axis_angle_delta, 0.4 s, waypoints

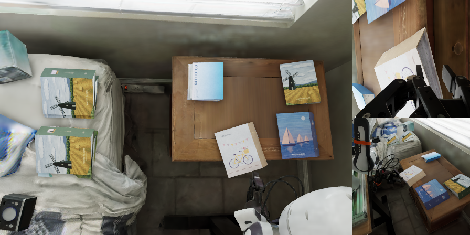R 325 -33 5, 72 -29 -63, -65 7 -76, 33. Camera 427 323 876, 15 -9 -98, -5 -100 8

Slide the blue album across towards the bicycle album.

position: 3.5 1.8 5.1; rotation: -0.88 -0.07 0.46 6.7; gripper: 4.6
